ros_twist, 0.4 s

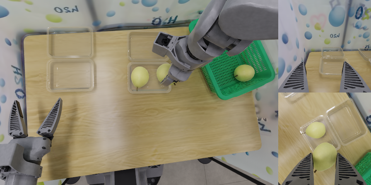R 416 -181 132, -1 0 -100, 84 -54 -1, 76. L 339 256 157, 92 -1 -39, -1 -100 0, 119. Base. Camera 290 -6 712, 11 -11 -99, -7 -99 10

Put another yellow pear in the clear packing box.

right_twist: {linear: {x: -0.002, y: 0.018, z: -0.010}, angular: {x: 0.02, y: 0.01, z: -0.03}}
right_gripper: {position: 0.071}
left_twist: {linear: {x: 0.000, y: 0.000, z: 0.000}, angular: {x: 0.00, y: 0.00, z: 0.00}}
left_gripper: {position: 0.119}
cmd_vel: {linear: {x: 0.000, y: 0.000}, angular: {z: 0.000}}
